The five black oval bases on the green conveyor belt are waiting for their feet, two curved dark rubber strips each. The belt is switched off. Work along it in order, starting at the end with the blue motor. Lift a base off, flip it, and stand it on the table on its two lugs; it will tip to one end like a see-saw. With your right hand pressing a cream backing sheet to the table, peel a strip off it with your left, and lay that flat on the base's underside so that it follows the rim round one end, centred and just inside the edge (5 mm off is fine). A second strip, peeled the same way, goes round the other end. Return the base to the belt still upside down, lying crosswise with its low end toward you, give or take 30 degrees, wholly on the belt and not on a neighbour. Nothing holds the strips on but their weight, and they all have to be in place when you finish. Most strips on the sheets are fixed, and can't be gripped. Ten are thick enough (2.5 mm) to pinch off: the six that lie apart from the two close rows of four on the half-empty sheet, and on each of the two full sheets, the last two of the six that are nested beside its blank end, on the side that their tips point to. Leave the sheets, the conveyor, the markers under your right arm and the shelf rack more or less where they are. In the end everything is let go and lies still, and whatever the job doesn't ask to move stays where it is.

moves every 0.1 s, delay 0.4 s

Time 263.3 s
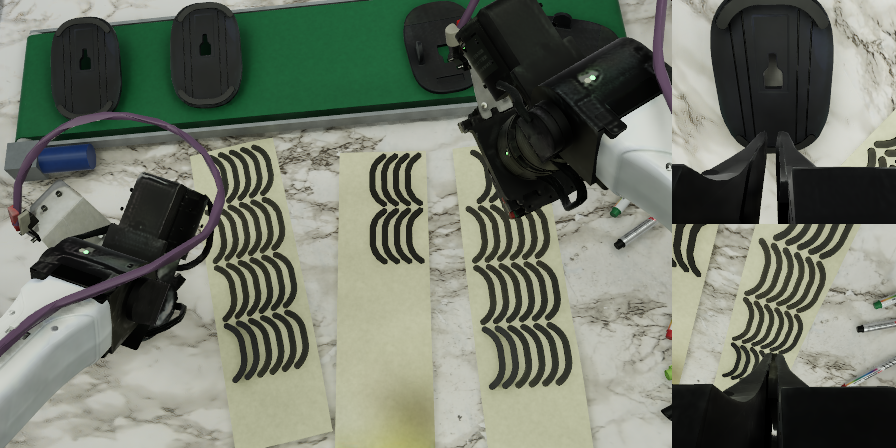C567 R525681331489595530592499538000 L426703317453580537563502578009

L500499500500500500540
L500499500500500500540
L500499500500500500540
L504504497500500500536
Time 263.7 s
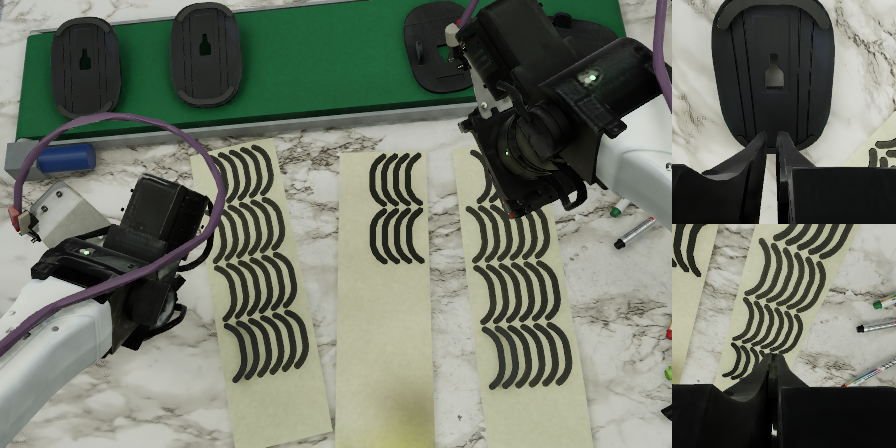C567 R525681332489595530592499538000 L425703317452580537563502578014

L509510494501500499522
L511514492
L510516493
L506510498502497499500
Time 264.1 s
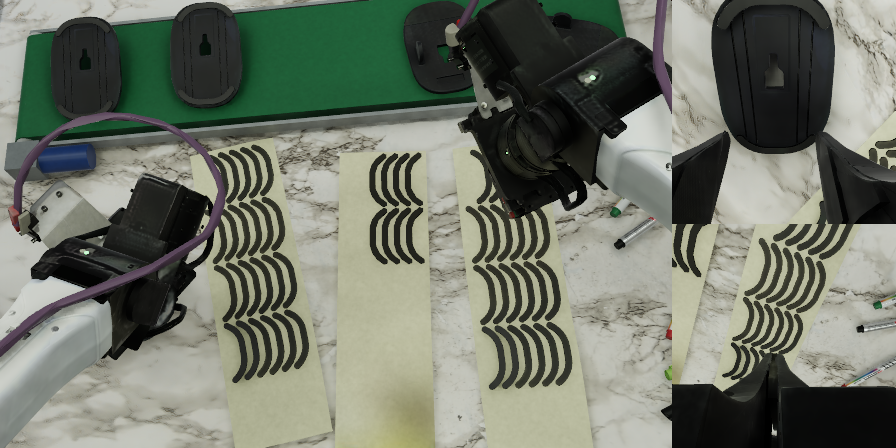C567 R525681332489595530592499538000 L426703317452580537563502578075

L504509501503496499500
L503509502503496499500
L500509502502497500500
L498509503502497500500
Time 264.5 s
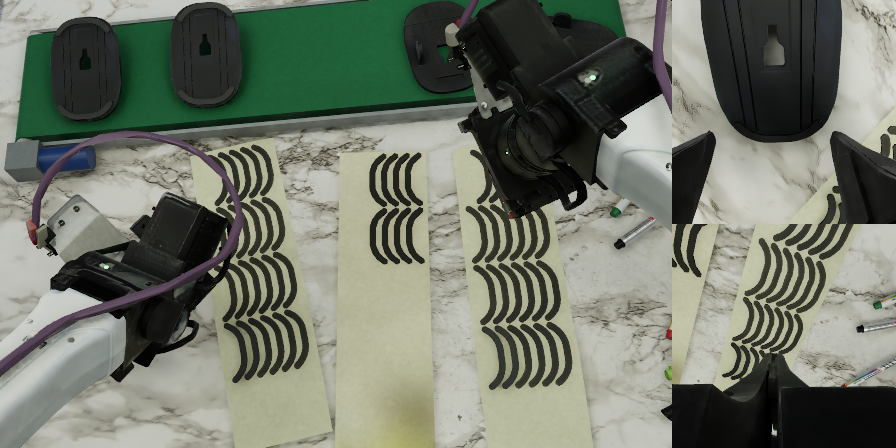C567 R525681332489595530592499538000 L428707314453580537565503576087

L496506505
L496505505
L494504506
L492503506
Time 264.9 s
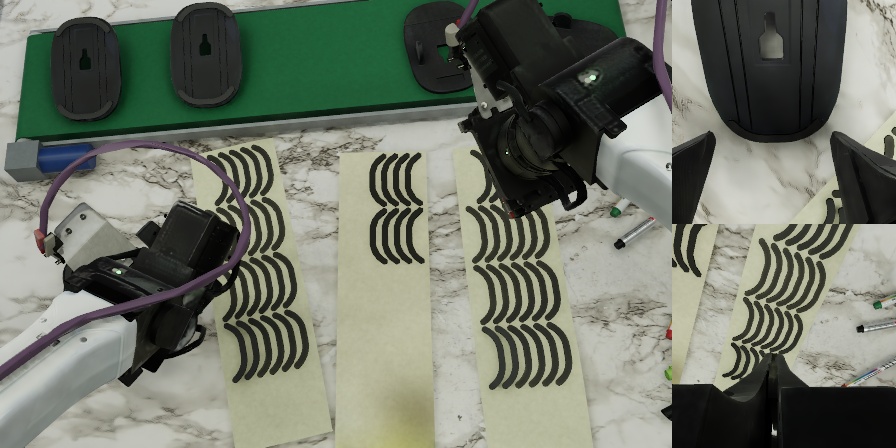C567 R525681332489595530592499538000 L429710313453580537564502577087

L491503505
L492502504
L494502503
L495502502
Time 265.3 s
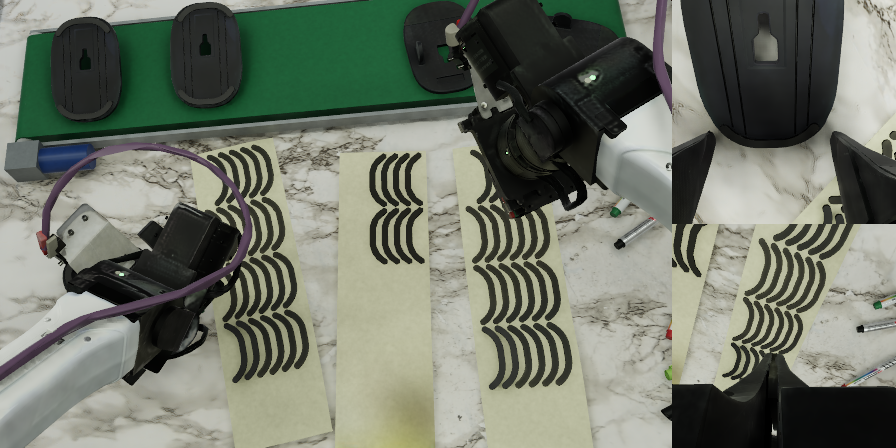C567 R525681332489595530592499538000 L429711314453580538563500578087

L496502501
L497502500
L497502500
L496502500
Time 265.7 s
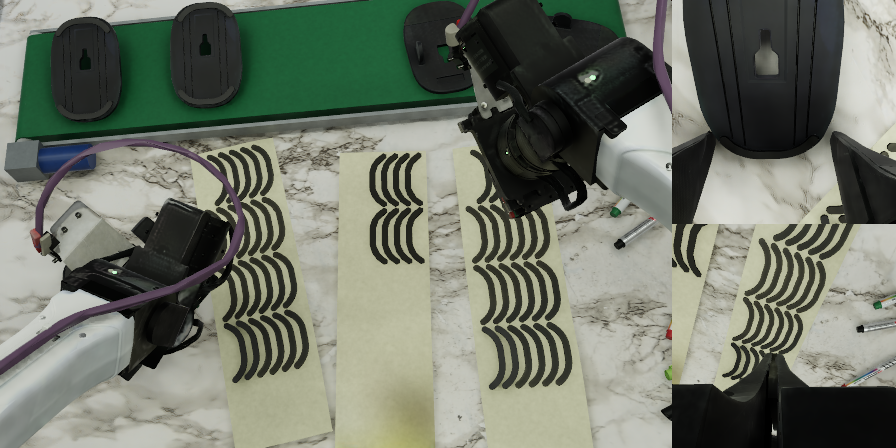C567 R525681332489595530592499538000 L428711316453579539562499578087

L497502500
L498501500
hold
hold
hold
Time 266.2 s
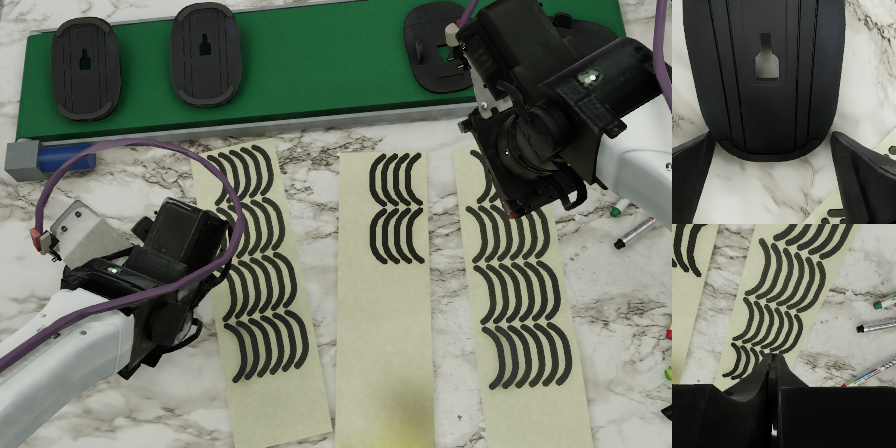C567 R525681332489595530592499538000 L427711316452579538562499578087

L500500499499500499494
L500500500500500499494
L501500500500500499489
L502500500500500499489
L502500499500500499489
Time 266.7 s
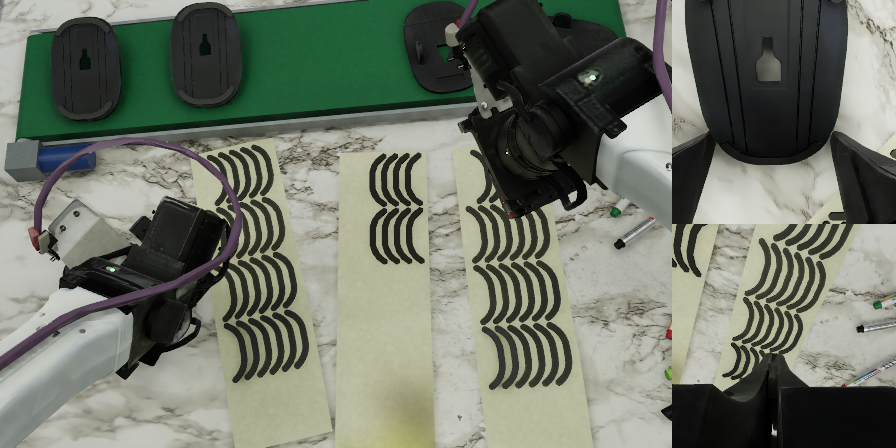C567 R525681332489595530592499538000 L427712316452579538562500578086

L502500499500500499494
L502500499500500499494
L502500499500500499494
L502500499500500499504
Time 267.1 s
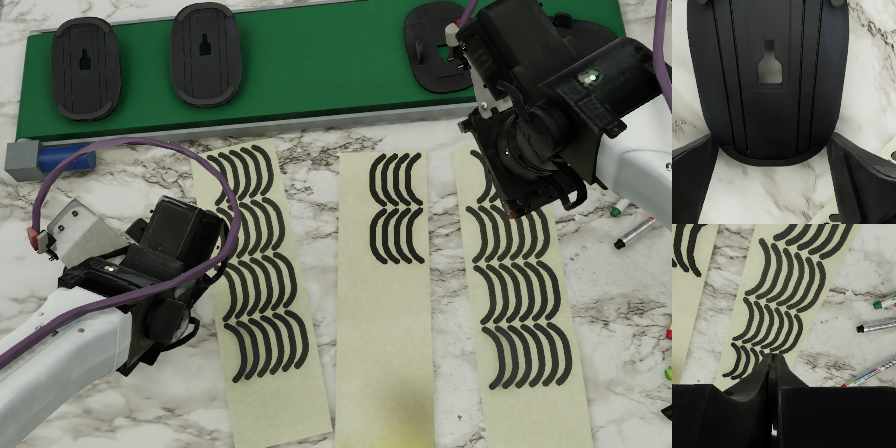C567 R525681332489595530592499538000 L427712316452579538562500579080

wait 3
L502498500500501499490
L502496501501501499490
L502492503504500498490
L503488504506501497490
L501480504505500498490
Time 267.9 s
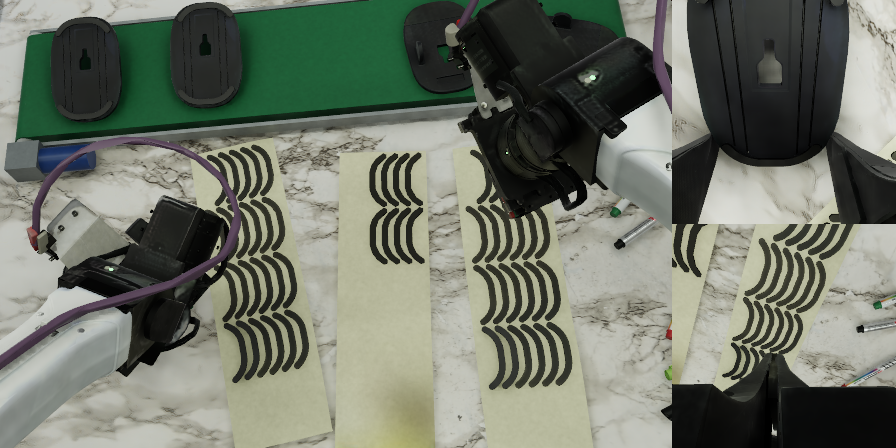C567 R525681332489595530592499538000 L427712316452579538562500579080

L500473503503500500490
L499463501500500502490
L499452502499500502490
L504444511498503502490
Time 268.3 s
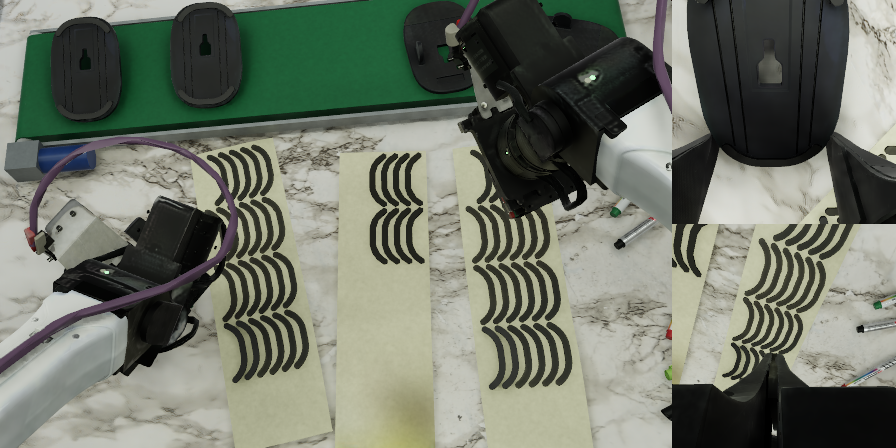C567 R525681332489595530592499538000 L427710316454580540562496578080

L508442517496507502490
L514454525494511502490
L518469529492515502490
L516484525491515503490
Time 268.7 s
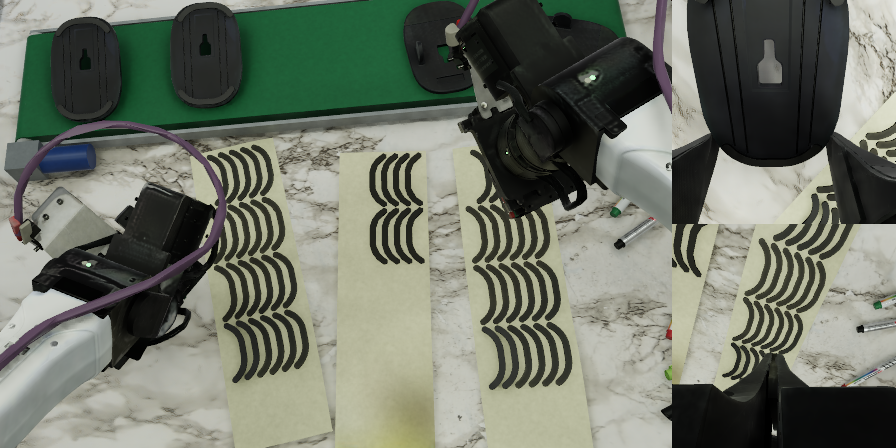C567 R525681332489595530592499538000 L428701317455580540562496578080

L518488528492517502490
L521486533495518501490
L521485535498517500490
L524487539499518500490
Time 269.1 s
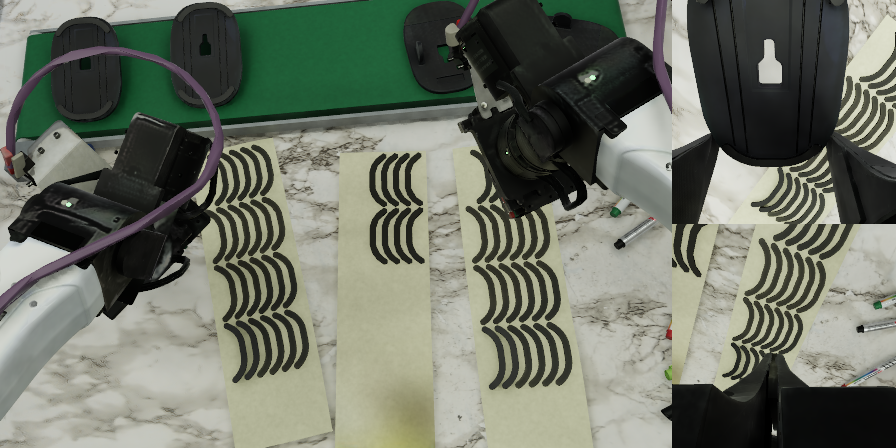C567 R525681332489595530592499538000 L433688325459581542568496573080

L525489541500518500490
L525489542501517500490
L527489545502518500490
L529489547503519499490
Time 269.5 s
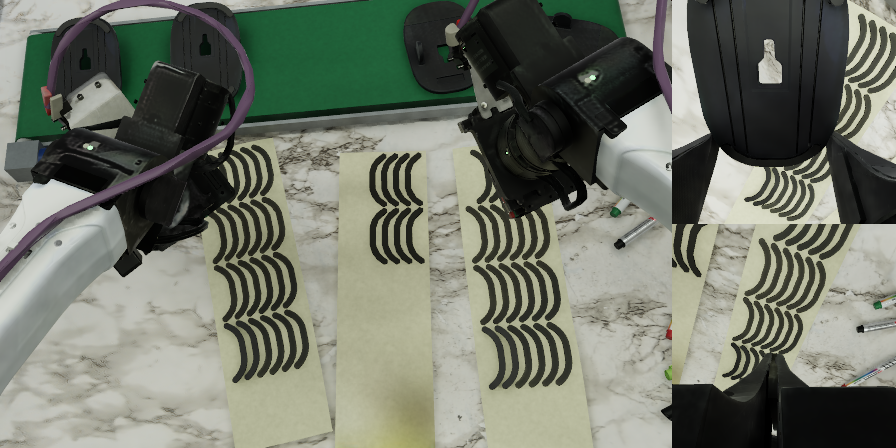C567 R525681332489595530592499538000 L439686333465584542578501563080

L527489545504518499490
L528489547505519499490
L529489548505519499490
L528488546506518499490
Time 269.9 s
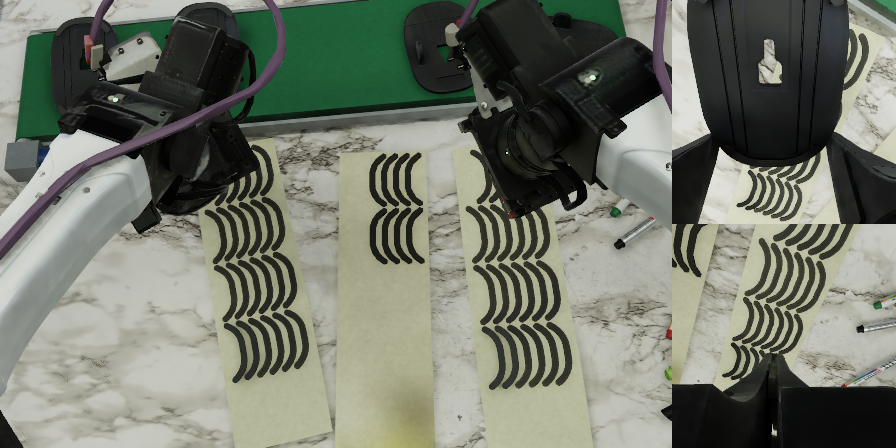C567 R525681332489595530592499538000 L445685342472586543586503551080

L529489549507519499490
L529491548507519500490
L528490546507518500490
L529492549508518500490
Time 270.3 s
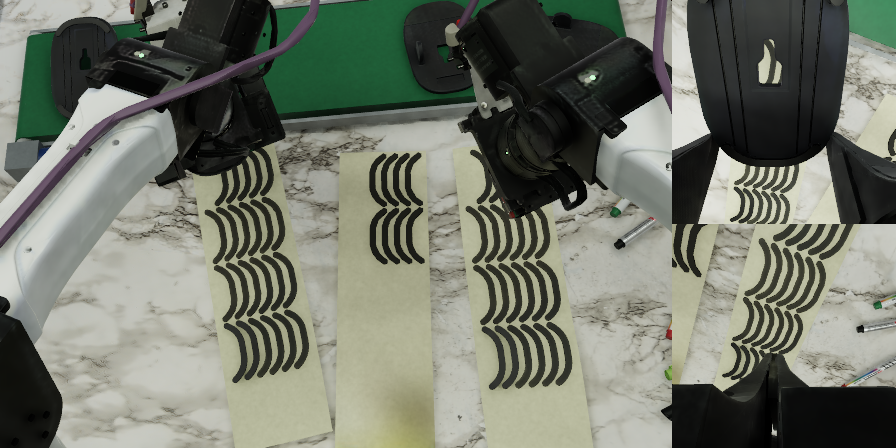C567 R525681332489595530592499538000 L452685353480586546593502537080

L530493549508519500490
L528493547508518499490
L529499547509518499490
L527504544509517500490
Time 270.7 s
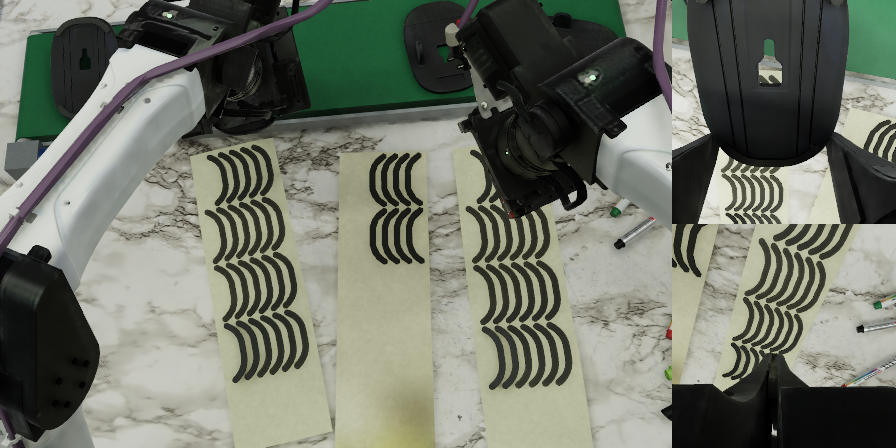C567 R525681332489595530592499538000 L459685364487586550598502522080

L526505542509515500490
L521509534509512499490
L516509526508508499490
L511507520508506498490
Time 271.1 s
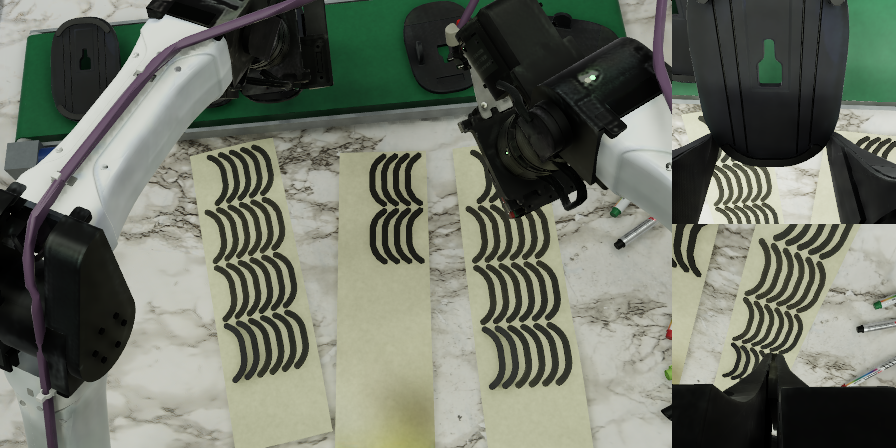C567 R525681332489595530592499538000 L466687374495585553600502507080

L509508517507504498490
L507511514506503499490
L507509513505502499490
L506508513506502499490
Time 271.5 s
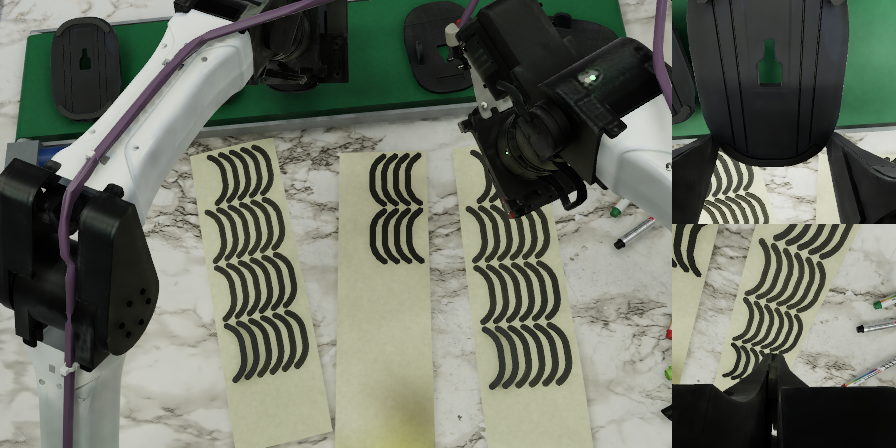C567 R525681332489595530592499538000 L470692379500584555600502498080

L506507513506502499490
L506509512505502499490
L506506512505502499490
L506503513506502499490
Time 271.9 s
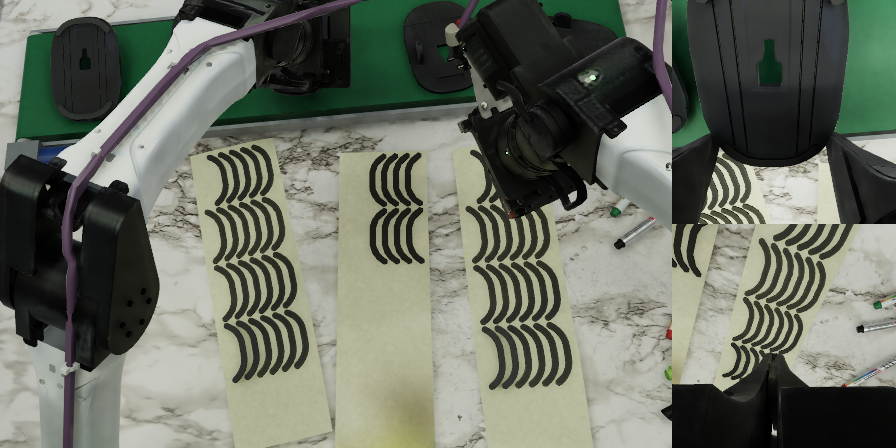C567 R525681332489595530592499538000 L471696380501583555600501497080

L506503512505502499490
L505501511505502499490
L506499512505502499490
L506499511505502499490
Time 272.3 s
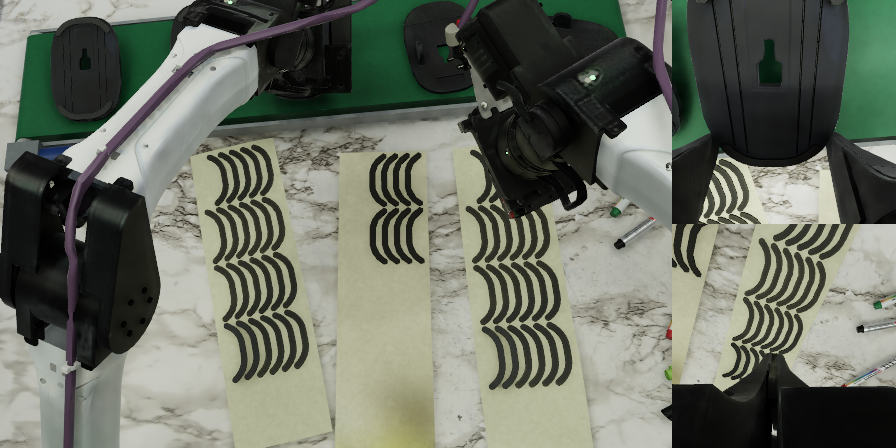C567 R525681332489595530592499538000 L471698380501583556600501496080

L505499511504502499490
L505499509504501499490
L504500507
L503498504
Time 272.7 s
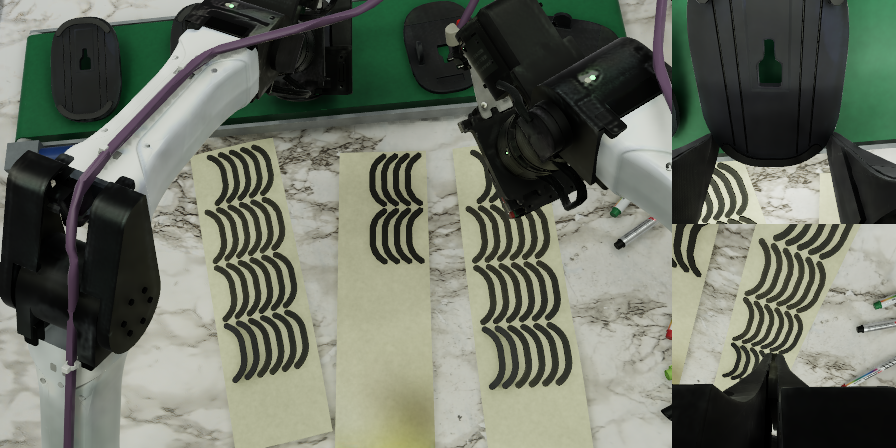C567 R525681332489595530592499538000 L471699381501583556600501496080

L502497502
L500497501
L499498500
L499498500
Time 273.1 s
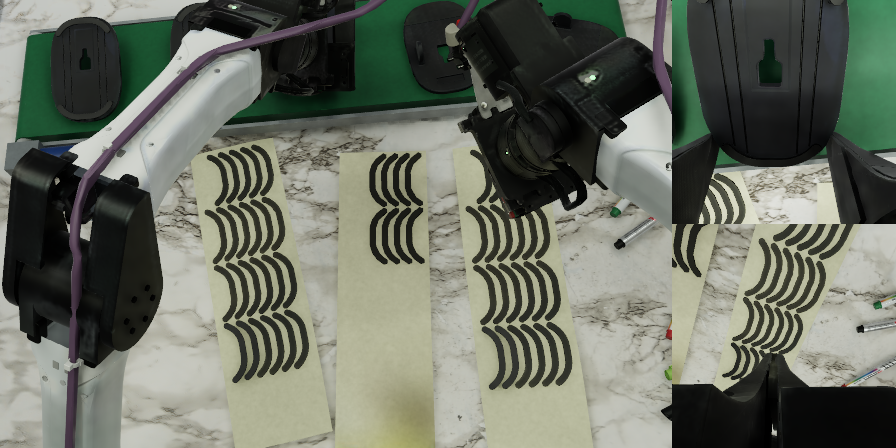C567 R525681332489595530592499538000 L472700383502581558600501495080

L499498500
L499498500
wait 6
L499501500
L499504500
L499506500
L500508500
L500510500
L500513499
L499515499
L499515498
L499515499
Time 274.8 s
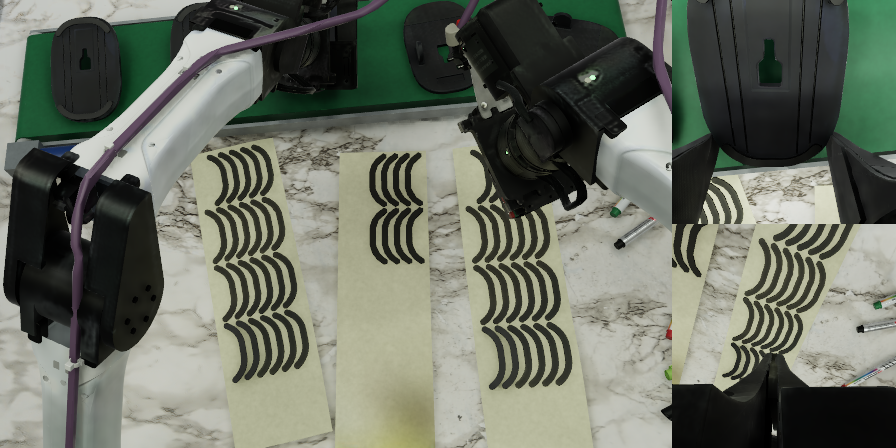C567 R525681332489595530592499538000 L473699383503580559600500495080

L499515499
L499515499
L499515499
L499516499
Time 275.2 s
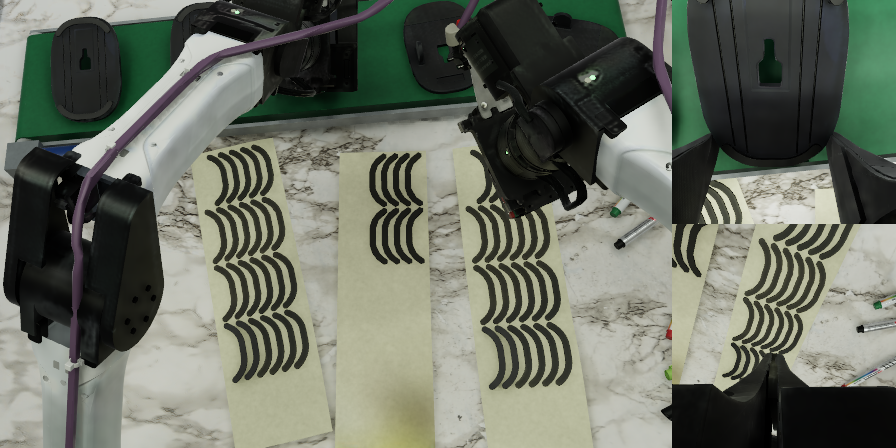C567 R525681332489595530592499538000 L473701383503580560600500495080

L499516498
L499515498
L499514498
L498512498
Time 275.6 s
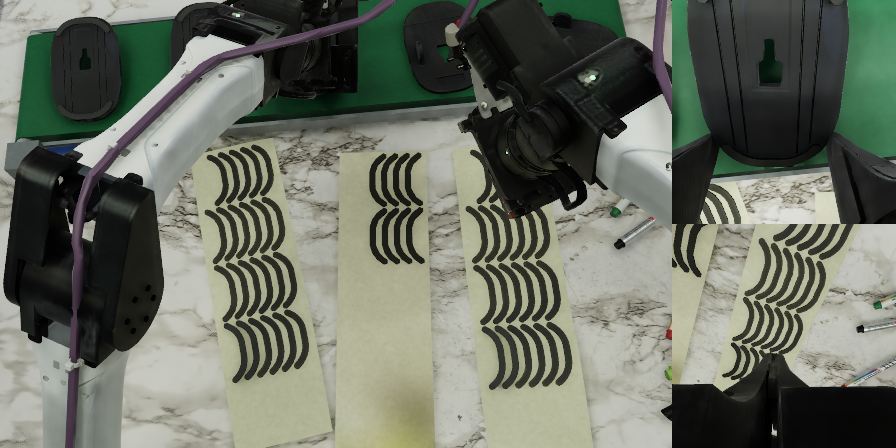C567 R525681332489595530592499538000 L473701384503580560600500495080

L498512498
L498512498
L499511498
L499507499
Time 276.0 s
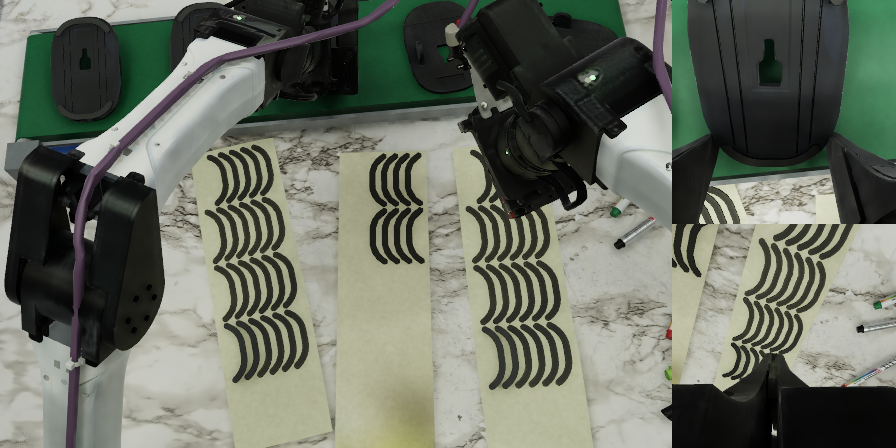C567 R525681332489595530592499538000 L473702384503580560600500495080

L499506499
L499506498
L499505498
L499505497
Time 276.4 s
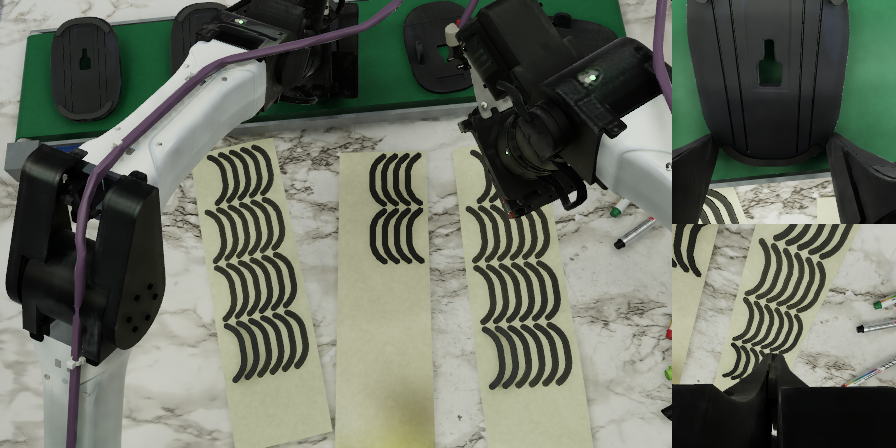C567 R525681332489595530592499538000 L473704383503580560600500495080

L499505497
L499505497
L499505497
L499505497
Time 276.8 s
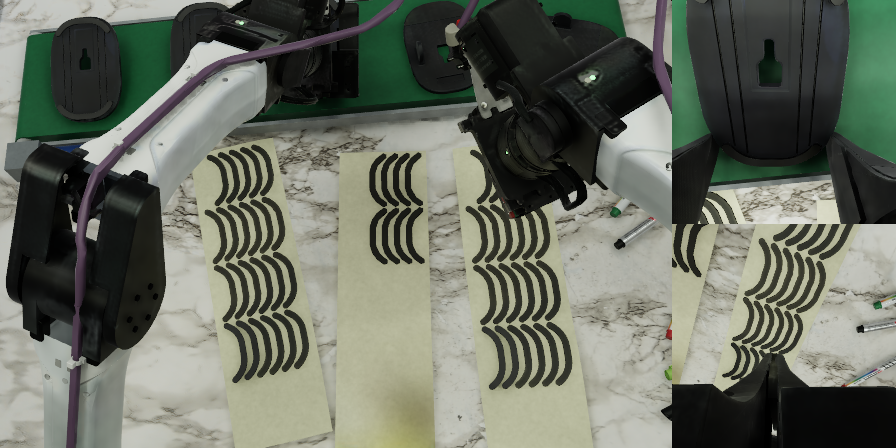C567 R525681332489595530592499538000 L473704384503580560600500495080

L499505497
L499505497
R499500505501501500540 L499502497498500501514
R498499510502502500540 L499498497498500501508
R496498515504502501540 L499499497498501501507
R495497519505503501540 L499498497
R495496525507503502540 L499497495
R494495531510504502533 L500496494
R494495537511505502511 L500495491
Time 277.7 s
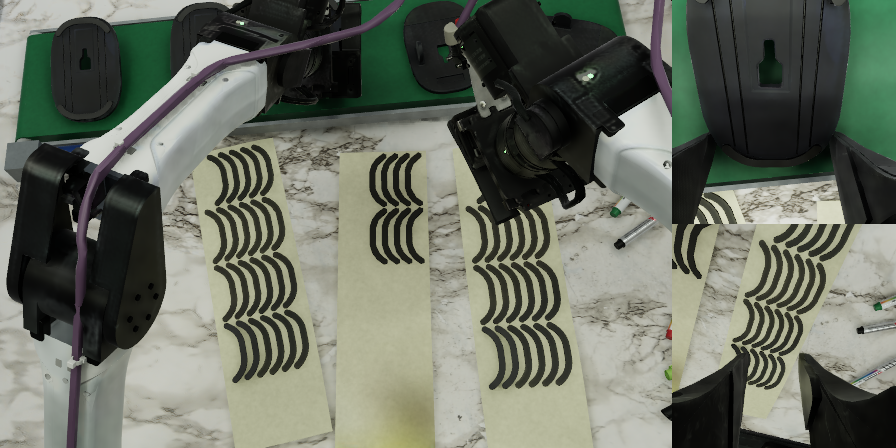C567 R525681332489595530592499538040 L473704384503580561600500495086

R494494539512506502505 L499493489
R493493544514507503500 L498491485
R493493546515508504500 L498489482
R492492549516508504500 L498481481
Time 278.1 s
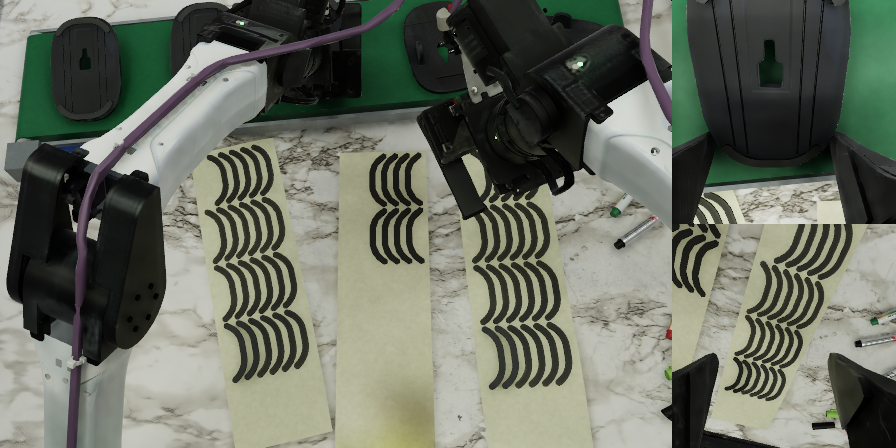C567 R523681337488594533593498538084 L473704384503580561600500495086

R491491551516508504500 L498472480497501501500
R491490553516508505500 L498458479497501501500
R491489552516508505500 L498443478
R495490540513507504500 L499443483
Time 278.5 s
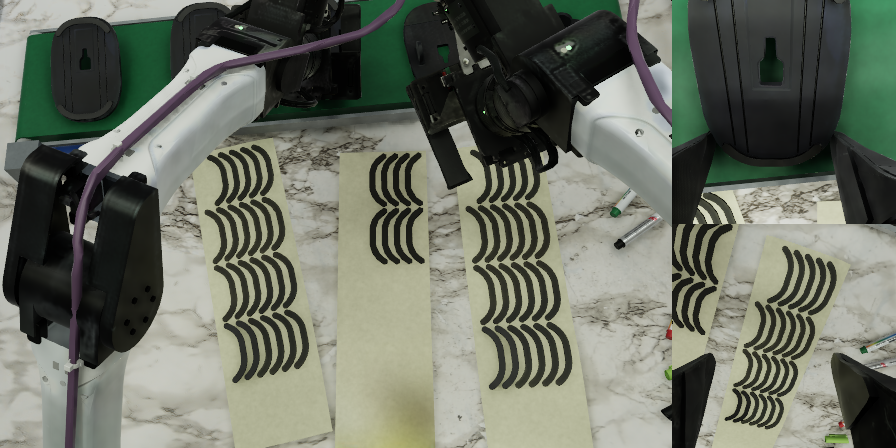C567 R521681346488590542594496534087 L472704383503579561600500495086

R496490537513507504500 L491434487502503500500
R495490535513506504500 L482427489503505499500
R496490530511505504500 L484432493504505499500
R496491531511505504500 L481430494504506498500
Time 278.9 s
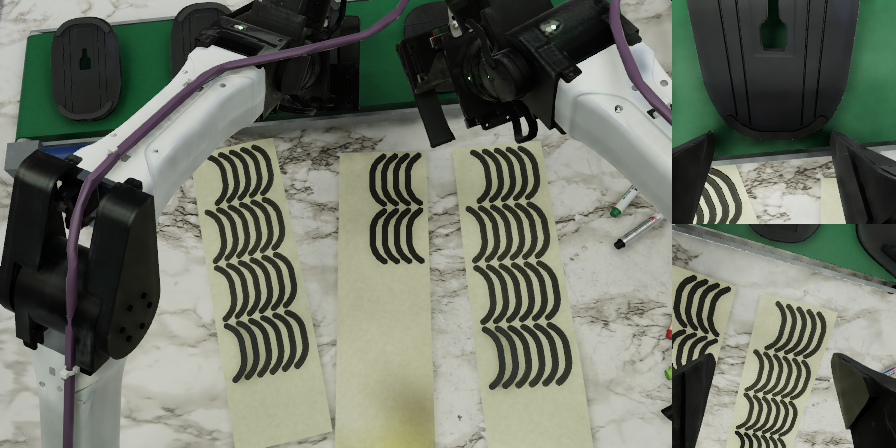C567 R518681359488585552596495529087 L471703378501583556600502495086

R497491532511506504500 L471436492503508499500
R496490536512506504500 L462443486500511500500
R495490539513506505500 L455444483499514501500
R497490532511506504500 L467450486501512500500
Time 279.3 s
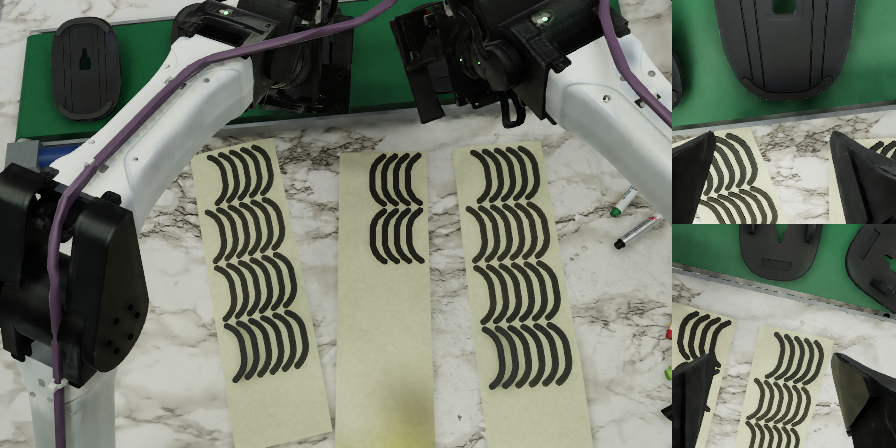C567 R517681365488581558596495527087 L469696373501586552599505491086

R497491531511506504500 L468456483499513501500
R497491532511506504500 L468462481498515501500
R495491536513506505500 L461465478496517501500
R498492530511505504500 L467464482499513500500
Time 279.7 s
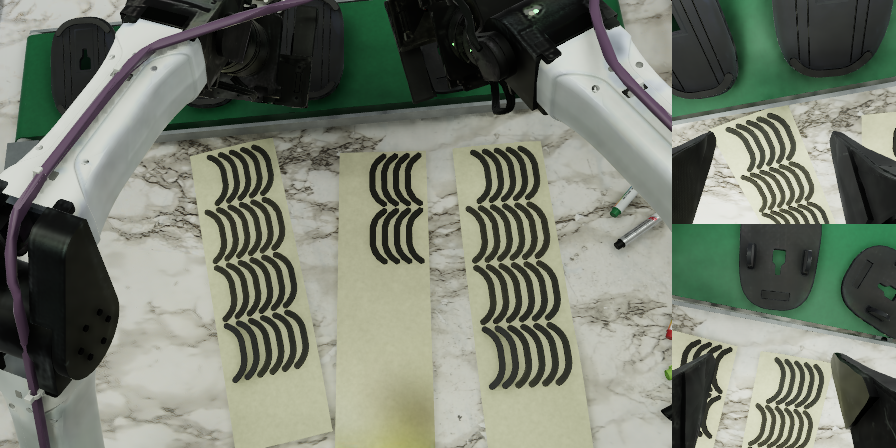C567 R515681372488577563597496524087 L458689371502588548599507484086

R498493530511505504500 L465463481499514500500
R498491531511505505500 L467465479499516499500
R496491535513506505500 L463468476497519499500
R498491530511505505500 L469469480499515499500
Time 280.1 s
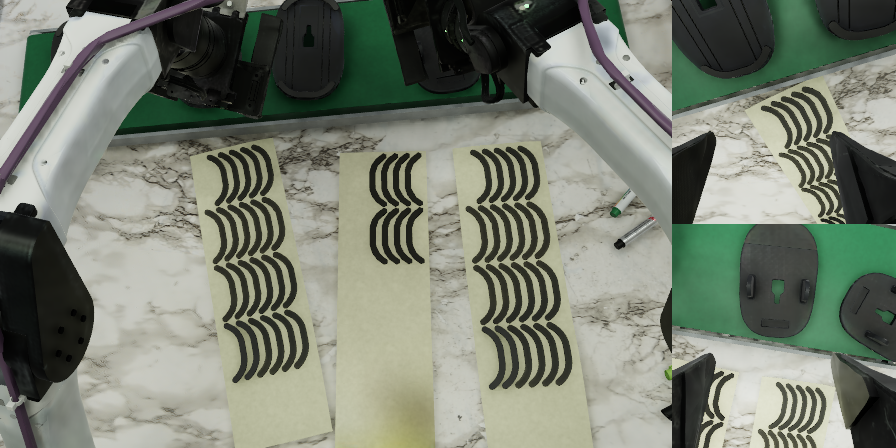C567 R514681378488573567598496522087 L448687368504591541596508473086

R499494525510505504500 L468469479499515499500
R500496522509504504500 L470469478499517499500
R499497523510504504500 L464469476498519498500
R500497520509504504500 L470468481500515498500
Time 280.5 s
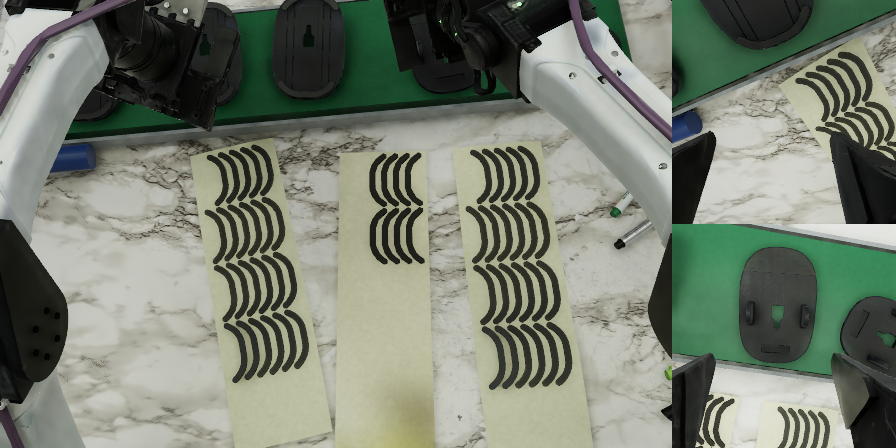C567 R513683384488569571598497520087 L437686364507593535592508462086

R501503518507504503500 L470466481501515498500
R502508515506504502500 L472465483501517497500
R503512514505504502500 L471464483501518497500
R504512512504504502500 L476466487502514497500
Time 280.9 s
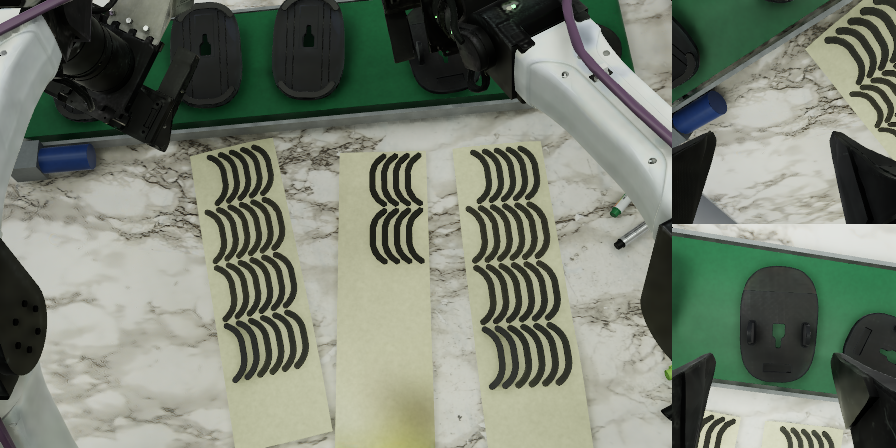C567 R512683388488566575598498518087 L425686360509596527587505451086

R505512510503504501500 L480472487501513497500
R505511508503504501500 L487477487500513496500
R505510508503504501500 L488478488500512496500
R505510507503503501500 L487481489500509496500
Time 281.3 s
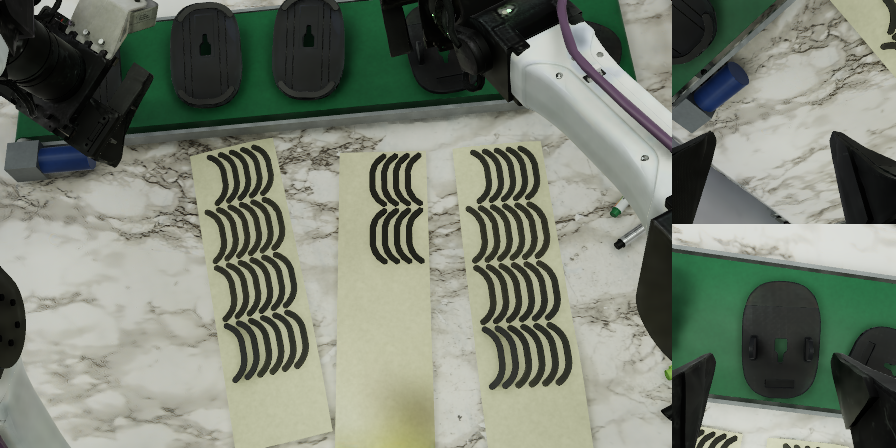C567 R511685390487563577598498518087 L415684356512597522581503441086

R504508507503503501500 L490482490500508496500
R504509506503503501500 L494483491501507496500
R505509506503503501500 L495482493501506496500
R505510505502503501500 L495481493502505496500
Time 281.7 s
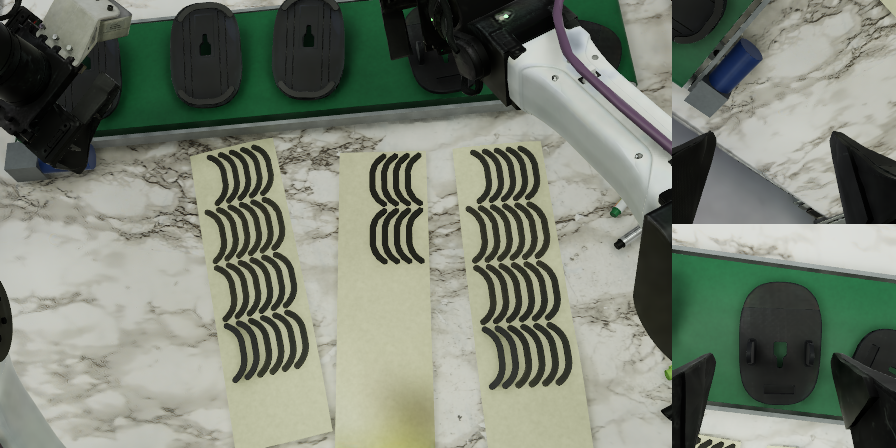C567 R511687391488562577598498517087 L409681354514597519575502434086

R505510505502503501500 L494481493501505496500
R505508506503503501500 L494482493501505496500
R505508506503503501500 L497482494502504496500
R505507505502503501500 L500483494502503496500
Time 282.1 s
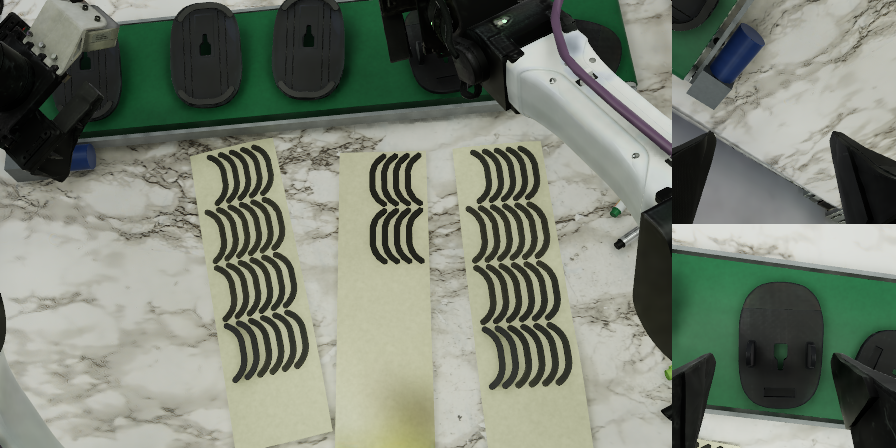C567 R511689391488562577598498517087 L405682352515598516571501430086

R505504506502503501500 L503482495502502496500
R505503506502503501500 L504482495502501496500
R505503506502503501500 L504482496503501496500
R505503506503503501500 L504482496503501496500
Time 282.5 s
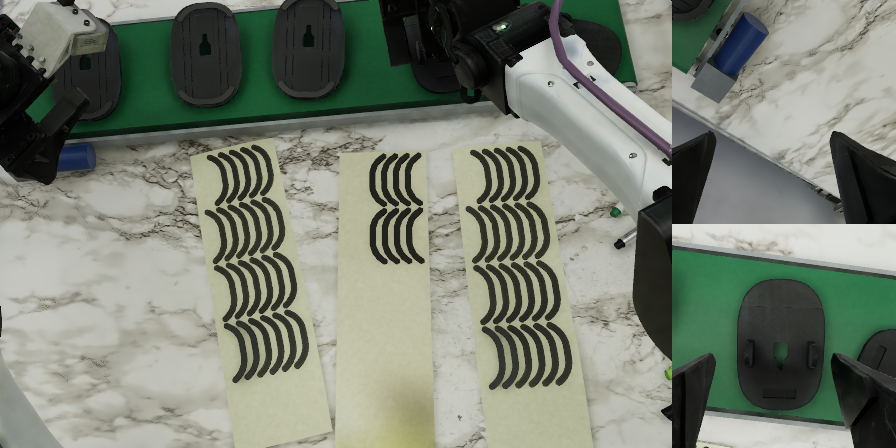C567 R511690391488562577598498517087 L402681351515598514569500427086

R504503505502503501500 L503484497503501496500
R503503503 L502486497503500497500
R501501502 L502489498
L502492498
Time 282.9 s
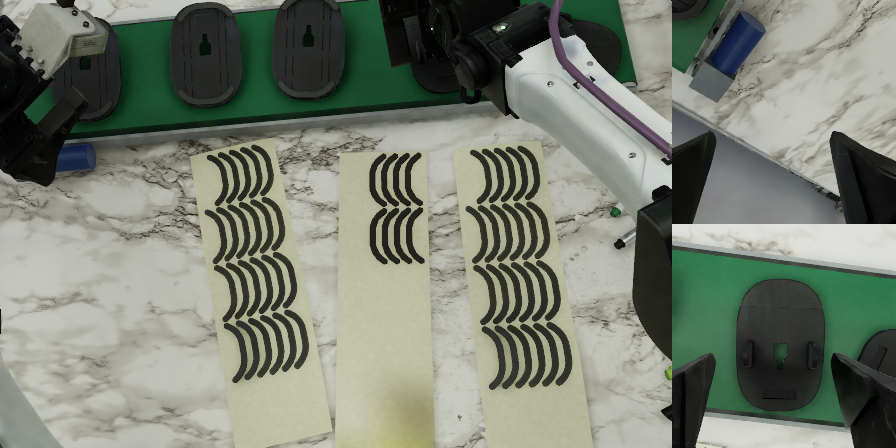C567 R511690391488562578599498517087 L403681351516598514568499427086

L501492499
L500493500
L500495500
hold
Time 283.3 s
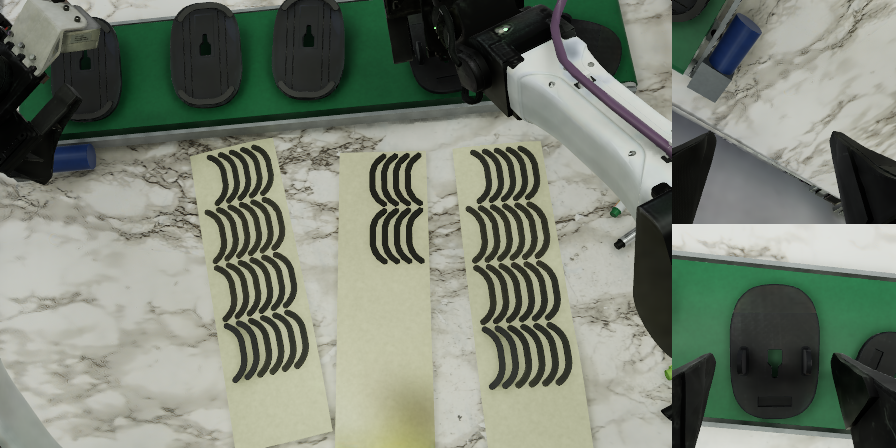C567 R512691393489560579599499514087 L403679350520597514568497426086

L499502501
L499503501
L499503501
L499503501
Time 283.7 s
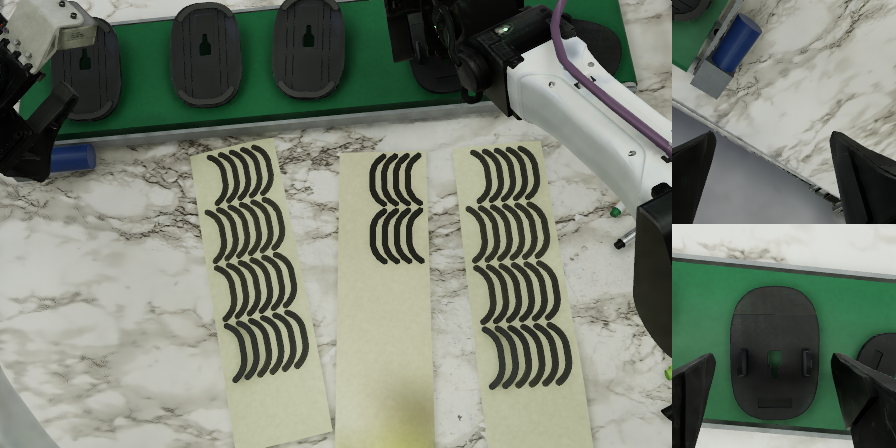C567 R512691393489560579599499514087 L403677350520597516568499426086

L499503501
L499503501
L499503501
L499503501
L499503501
R499505498501500500500 L499503501
R499510497 L499503501
R499514497 L499502501
R498509500503500501500 L500502501
R497502505505500502500 L499502501
R497500506505500503500 L499502501
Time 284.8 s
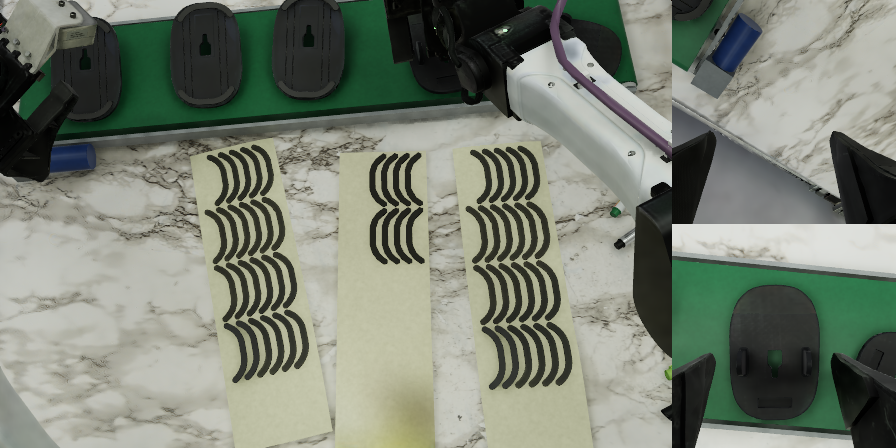C567 R512693392490561579599499514087 L403676350520597516568499426086

R497498506505500502500 L500502501
R497499505504500502500 L500502500
R496501504504500502500 L500502500
R497501504503500501500 L500502500
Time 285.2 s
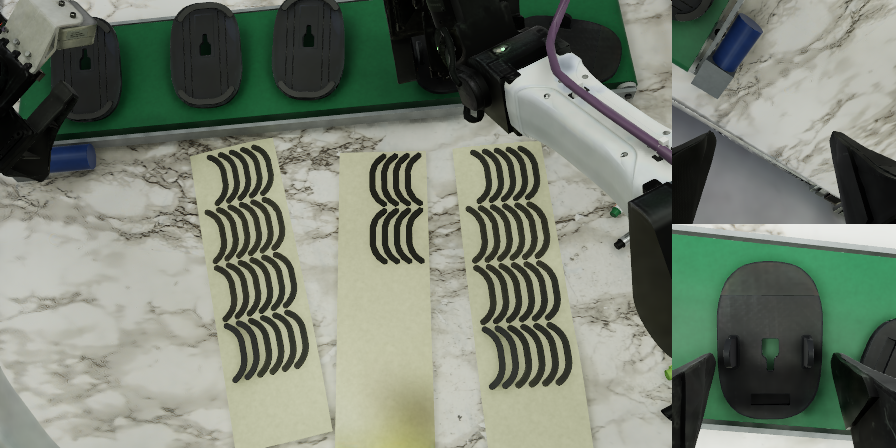C567 R513699391490562578599498514087 L403676350520597517568499426086

R497502504 L500502500
R497502504 L500502500
R497499504 L500502500
R497497504503500501500
